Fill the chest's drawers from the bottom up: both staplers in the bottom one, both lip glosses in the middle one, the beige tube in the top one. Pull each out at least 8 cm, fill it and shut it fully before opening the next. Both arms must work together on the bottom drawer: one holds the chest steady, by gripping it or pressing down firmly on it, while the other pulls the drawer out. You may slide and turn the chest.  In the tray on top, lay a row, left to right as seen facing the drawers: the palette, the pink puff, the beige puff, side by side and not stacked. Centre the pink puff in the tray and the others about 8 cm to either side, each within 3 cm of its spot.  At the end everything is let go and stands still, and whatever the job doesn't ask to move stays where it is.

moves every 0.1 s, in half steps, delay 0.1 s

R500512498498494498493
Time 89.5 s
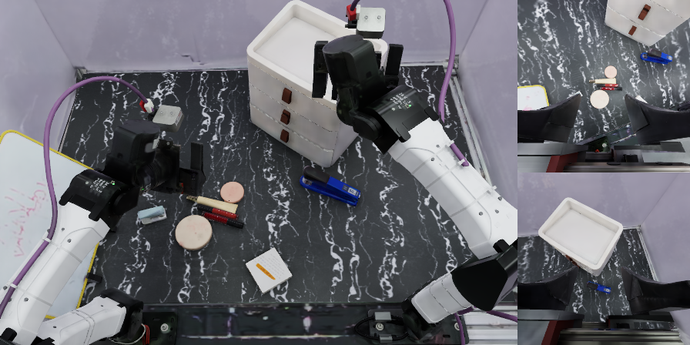C559 R541649393517536592599493484091 L457682364529564571595488472092

R499522496496488499493
R496544491493476497494
R497544486496466499500
R496540482497456503500
R490536484499450504500
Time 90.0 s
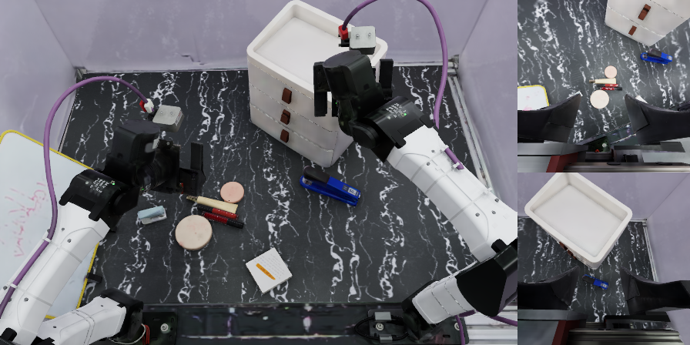C559 R542662391510545589599488495084 L457682364529564571595488472092

R483538487499446504500
R477548489499442504500
R473550490498440502500
R471550488498438502500
R471544488499438504500
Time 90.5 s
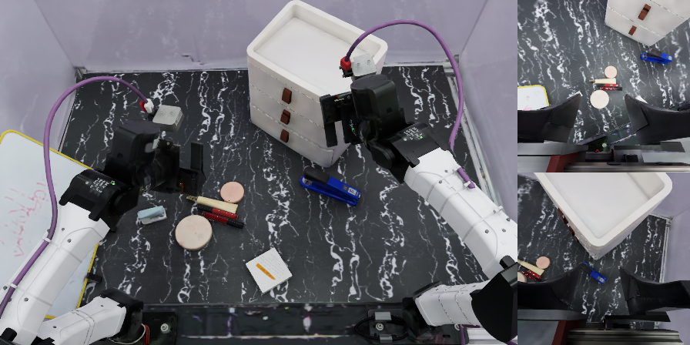C559 R543678387486554583597489523084 L457682364529564571595488472092

R471544488501438504500
R470546486501438504500
R470548486501436504500
R470548486501436504500
R473552488499436504500
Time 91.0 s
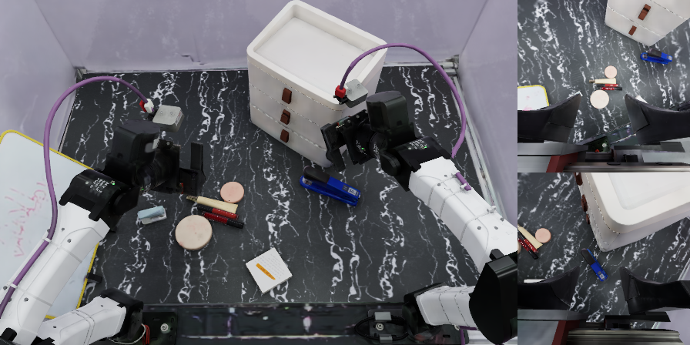C559 R542693383462562569585493553084 L457682364529564571595488472092

R473560488497438503500
R475560487496442501500
R477546489500450502500
R477532491503456503500
R482524492503462503500
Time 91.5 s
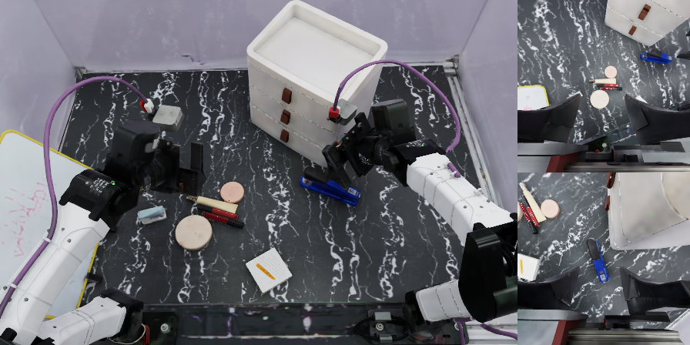C559 R541706380446567550566498575084 L457682364529564571595488472092

R485522495503468503500
R487520495501472504500
R488516494501476504500
R490514492499478504500
R490514492499480504500
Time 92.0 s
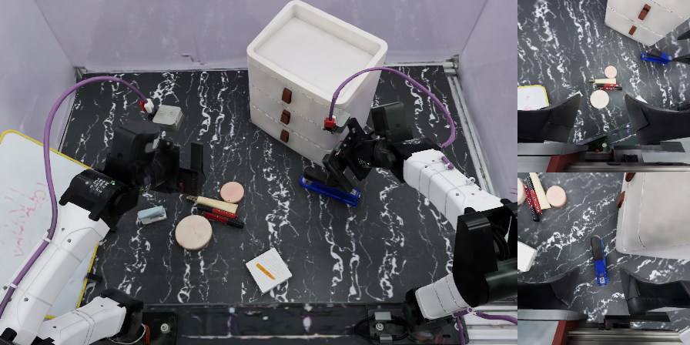C559 R540711380439568541554498584084 L457682364529564571595488472092

R492514490497482505500
R492514490497482505500
R492508492497486505500
R492502494499490504500
R492498494499492504500
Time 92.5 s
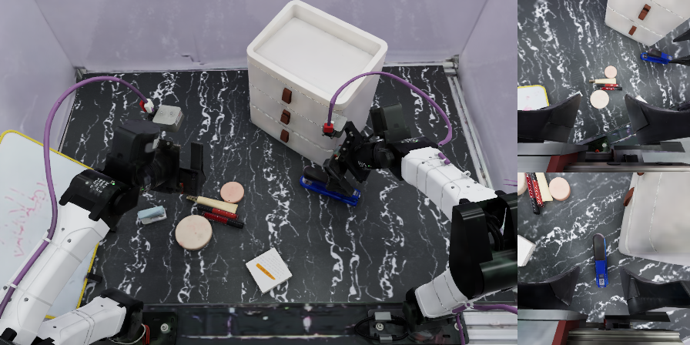C559 R539714379437569536549499587084 L457682364529564571595488472092

R493494495499494504500
R493494495499494504500
R493494495499494504500
R493494495499494504500
R496494499
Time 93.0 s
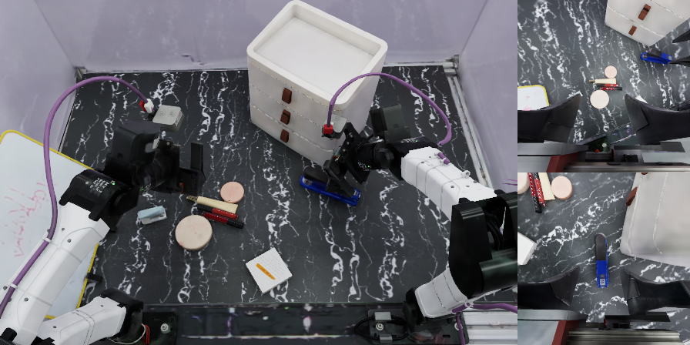C559 R539714378436568534547500588084 L457682364529564571595488472092

R496494501
R499494504
R499494506
R499492506
R499492506
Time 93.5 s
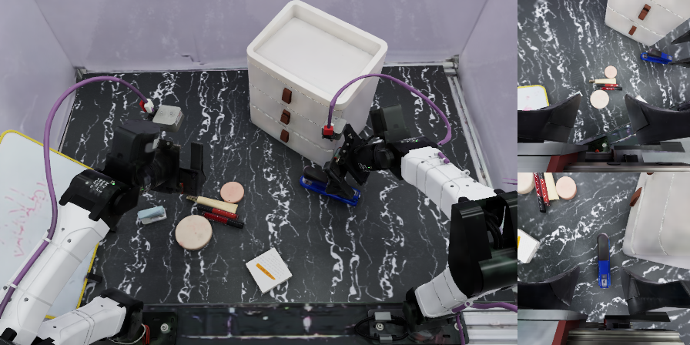C559 R538715377434568532545501589084 L457682364529564571595488472092

R498506511
R499520513504502501500
R497542515502504502500
R498558517
R498568509
R500570502
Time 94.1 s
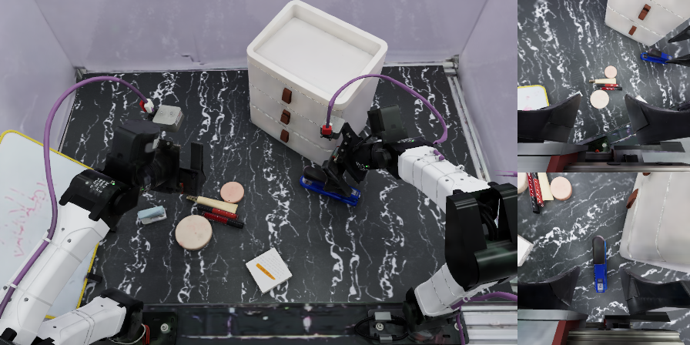C559 R538717380434567534545500589084 L457682364529564571595488472092

R500558500
R500548500
R502536498
R503526493
R502518491
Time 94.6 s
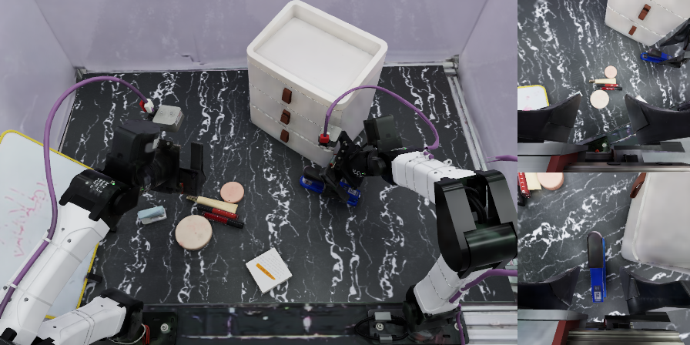C559 R538726381434567534545500589084 L457682364529564571595488472092

R502516489
R503518487498504498460
R503518485496506499460
R503516487496504499460
R503508495500504498460
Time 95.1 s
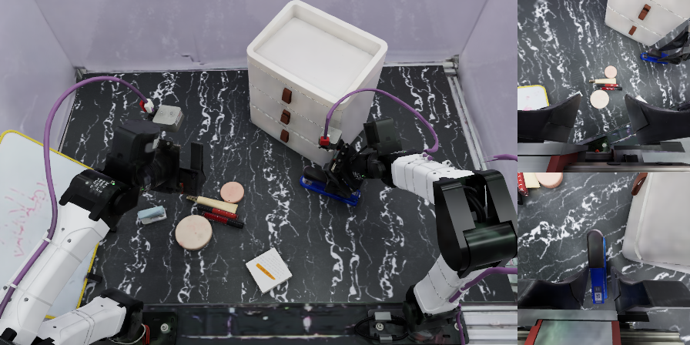C559 R538728380434567534546500589044 L457682364529564571595488472092

R503500503502504498460
R503498503502502498474
R502500502502502498476
R504500501502502498477
R502500502502502498477
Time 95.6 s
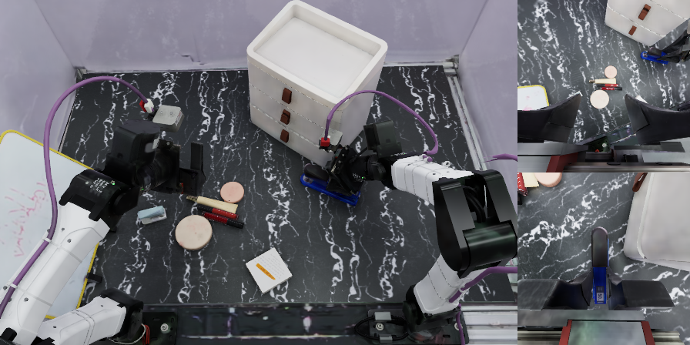C559 R538729380434567534547501588024 L457682364529564571595488472092

hold
hold
R504488499
R504478499
R503458497
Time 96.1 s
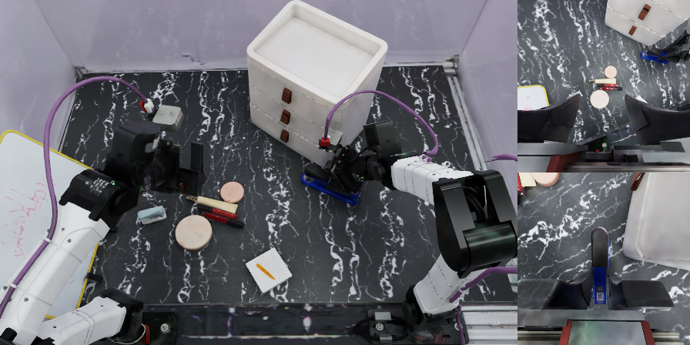C559 R538729381435567535548500588024 L457682364529564571595488472092

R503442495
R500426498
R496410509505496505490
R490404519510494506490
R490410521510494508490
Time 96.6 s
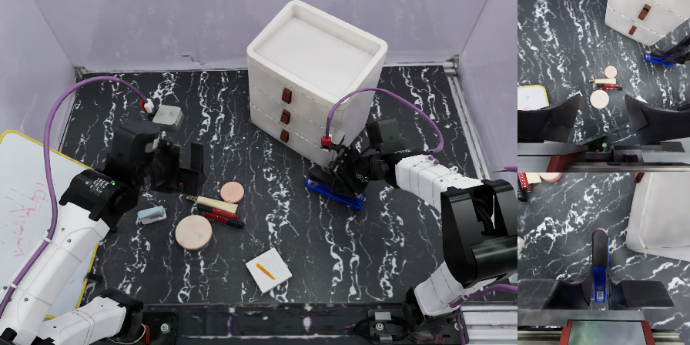C559 R540724377438571534549502587023 L457682364529564571595488472092

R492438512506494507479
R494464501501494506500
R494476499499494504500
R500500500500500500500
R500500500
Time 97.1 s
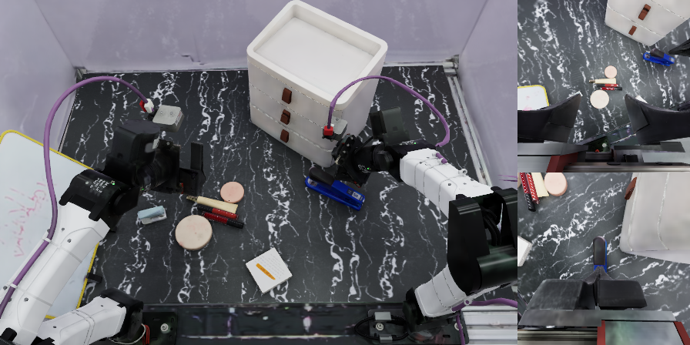C559 R540718379438570535550500587000 L457682364529564571595488472092

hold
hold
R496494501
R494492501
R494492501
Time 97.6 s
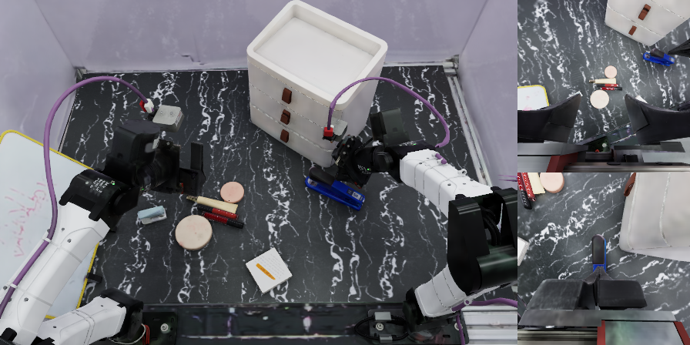C559 R541718379439571536551499586000 L457682364529564571595488472092

R494492499
R496494499
R496494499
R496496499
R496498499
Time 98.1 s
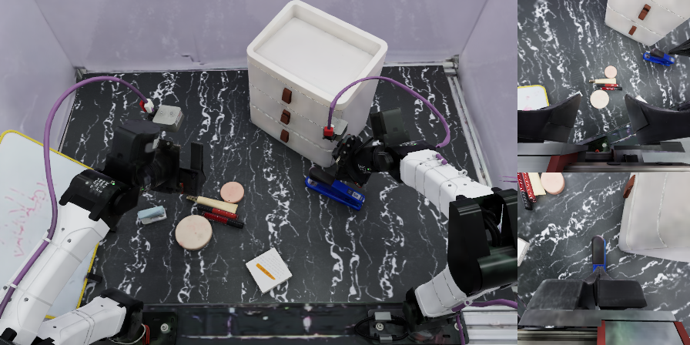C559 R541718379439570537550499586000 L457682364529564571595488472092

hold
hold
hold
hold
hold
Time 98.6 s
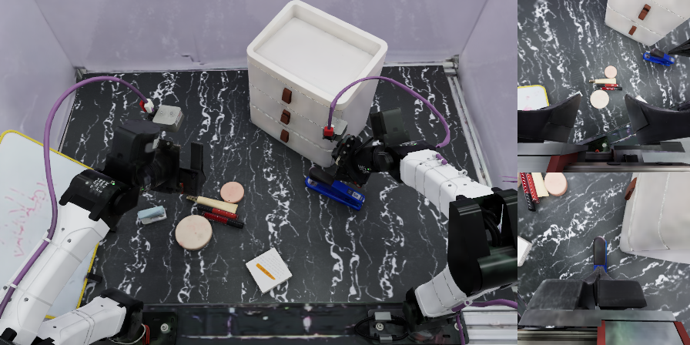C559 R540718379437569536550500587000 L457682364529564571595488472092

R500500502498500498540
R500500502500500500540
R507504494500500502540
R513510487501498504540
R511530487501498504540
R508546488500498502529
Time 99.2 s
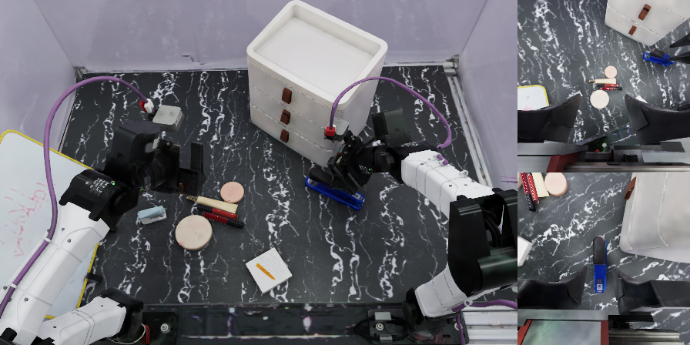C559 R541718378437569536550500587065 L457682364529564571595488472092

R499552494502496502507
R496554501
R497554503
R498556502
R498540500
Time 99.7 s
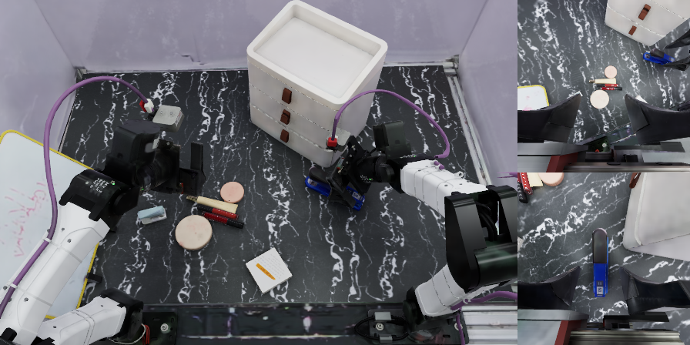C559 R541725377436567536549500587082 L457682364529564571595488472092

R498528500
R500518498
R499516496
R500518492496498499460
R500520492496498499460
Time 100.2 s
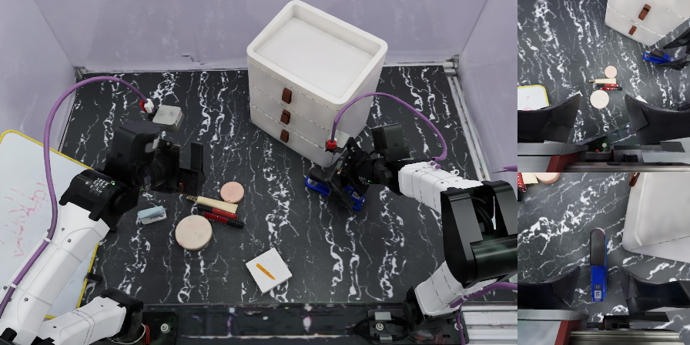C559 R541727378435567538549499587078 L457682364529564571595488472092

R500518492496498499460
R500516492496500499460
R499508496498500498460
R500500500500500500475
R502500500500500498477
